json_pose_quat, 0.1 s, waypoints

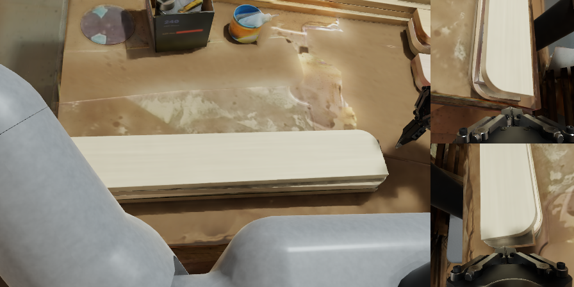R 323 -269 100, -36 43 -83, 92 1 -40, 0. L 315 404 101, -47 -45 -76, -83 -6 55, 0. Camera -15 205 741, 46 -16 -87, -7 -99 15
{"right": {"position": [0.323, -0.269, 0.100], "rotation": [0.294, -0.704, -0.647, -0.013], "gripper": 0.000}, "left": {"position": [0.315, 0.404, 0.101], "rotation": [0.345, 0.728, -0.591, -0.045], "gripper": 0.000}}

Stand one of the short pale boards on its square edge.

{"right": {"position": [0.325, -0.265, 0.097], "rotation": [0.293, -0.699, -0.652, -0.008]}, "left": {"position": [0.305, 0.404, 0.099], "rotation": [0.359, 0.715, -0.597, -0.059]}}
